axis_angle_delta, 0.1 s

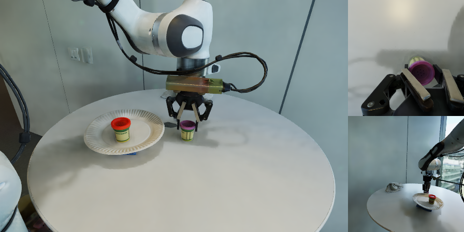R 454 -193 45, -3 0 -100, -24 97 1, 53. Camera -62 -350 346, 84 33 -44, 38 -92 3

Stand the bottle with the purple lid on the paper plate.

position: 0.2 -0.2 -0.2; rotation: -0.25 -0.97 0.00 1.5; gripper: 1.3
